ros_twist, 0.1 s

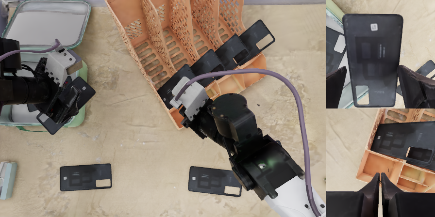R 367 -50 148, 50 56 -66, 77 -64 4, 2. L 398 274 132, 19 -33 -92, -66 -74 13, 76. Camera 299 1 713, 13 2 -99, -1 -100 -2

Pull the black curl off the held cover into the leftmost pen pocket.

right_twist: {linear: {x: 0.012, y: 0.006, z: -0.101}, angular: {x: -0.02, y: -0.03, z: 0.01}}
right_gripper: {position: 0.000}
left_twist: {linear: {x: 0.102, y: 0.230, z: -0.002}, angular: {x: 0.12, y: -0.30, z: -1.01}}
left_gripper: {position: 0.060}
